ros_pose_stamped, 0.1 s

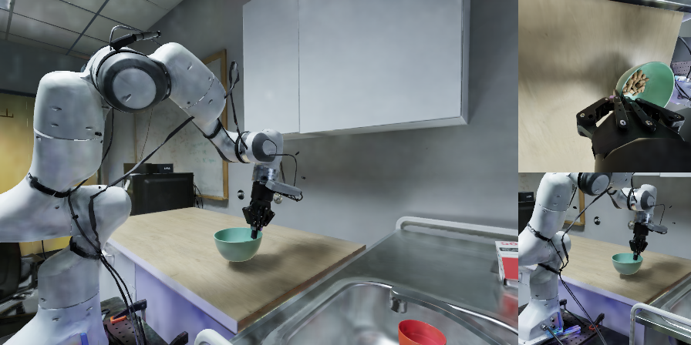R 462 -141 240, -25 2 -97, -96 9 25, 5. Camera -124 -693 472, 74 67 -4, 67 -74 -1
pose: {position: {x: 0.4623, y: -0.1412, z: 0.2400}, orientation: {x: 0.667, y: -0.734, z: -0.092, w: 0.084}}
gripper: {position: 0.0051}

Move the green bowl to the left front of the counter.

pose: {position: {x: 0.4607, y: -0.1424, z: 0.2411}, orientation: {x: 0.670, y: -0.731, z: -0.093, w: 0.087}}
gripper: {position: 0.0000}
